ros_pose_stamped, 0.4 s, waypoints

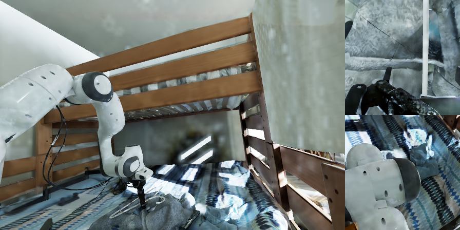R 345 490 105, 10 19 -98, -12 98 18, 88. Camera 383 -376 503, 20 97 11, 98 -19 -9
pose: {position: {x: 0.3453, y: 0.4904, z: 0.1052}, orientation: {x: -0.054, y: 0.993, z: 0.094, w: 0.054}}
gripper: {position: 0.0878}

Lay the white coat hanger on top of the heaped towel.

pose: {position: {x: 0.3444, y: 0.4893, z: 0.1077}, orientation: {x: -0.055, y: 0.993, z: 0.094, w: 0.053}}
